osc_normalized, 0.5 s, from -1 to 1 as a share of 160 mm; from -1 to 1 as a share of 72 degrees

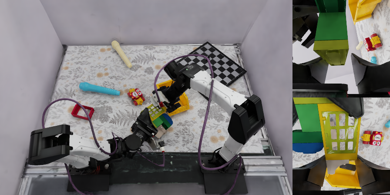R 240 -33 156, -24 56 -79, 77 61 20, 63. L 194 46 165, 84 -52 -15, 0 28 -96, 53. Camera -174 35 950, 50 1 -87, -1 -100 -1

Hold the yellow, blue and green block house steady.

[0.000, -0.007, -0.007, -0.005, 0.001, -0.001, 0.50, -0.007, -0.003, 0.002, 0.000, -0.002, -0.003, 1.00]
